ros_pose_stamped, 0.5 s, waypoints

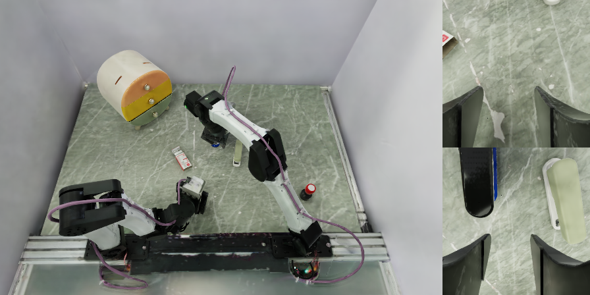R 374 -30 72, 26 -29 -92, -42 -89 16, 45. L 189 42 40, 85 -42 -30, -45 -90 0, 56. Camera -186 4 948, 52 -4 -85, -2 -100 4
right_pose: {position: {x: 0.3737, y: -0.0300, z: 0.0718}, orientation: {x: 0.959, y: -0.200, z: 0.161, w: 0.117}}
right_gripper: {position: 0.0455}
left_pose: {position: {x: 0.1894, y: 0.0418, z: 0.0404}, orientation: {x: 0.785, y: -0.185, z: 0.576, w: 0.135}}
left_gripper: {position: 0.0561}

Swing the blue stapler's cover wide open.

right_pose: {position: {x: 0.4032, y: -0.0199, z: 0.0806}, orientation: {x: 0.952, y: -0.222, z: 0.195, w: 0.076}}
right_gripper: {position: 0.0457}
left_pose: {position: {x: 0.1895, y: 0.0417, z: 0.0409}, orientation: {x: 0.784, y: -0.184, z: 0.577, w: 0.135}}
left_gripper: {position: 0.0564}
